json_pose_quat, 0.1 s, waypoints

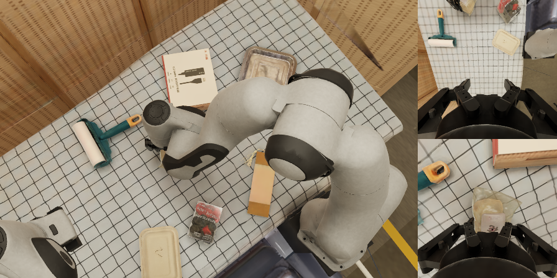R 461 14 28, -2 0 -100, -48 -88 1, 60. L 325 373 312, 0 0 -100, -100 2 0, 85. Camera 121 96 1275, 23 -16 -96, -57 -82 0
{"right": {"position": [0.461, 0.014, 0.028], "rotation": [0.001, 0.969, -0.246, -0.008], "gripper": 0.060}, "left": {"position": [0.325, 0.373, 0.312], "rotation": [0.001, -0.700, 0.714, -0.002], "gripper": 0.085}}

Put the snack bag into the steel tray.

{"right": {"position": [0.457, -0.021, 0.050], "rotation": [0.001, 0.971, -0.237, -0.001], "gripper": 0.059}, "left": {"position": [0.325, 0.373, 0.313]}}
